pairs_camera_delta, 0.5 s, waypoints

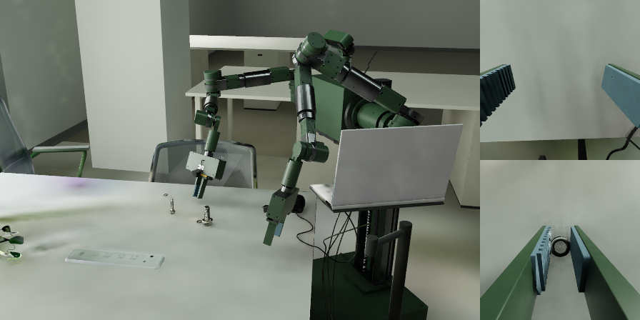R -160 130 1948, -26 97 3, -76 -22 61, 18. L 100 234 1567, -26 93 25, 36 -15 92, 86. Camera 827, 0 -94 -34

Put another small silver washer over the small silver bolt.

R: position x=-54 y=-44 z=-69 rotation rx=-0.2 ry=+0.0 rz=+0.3 grip=-8
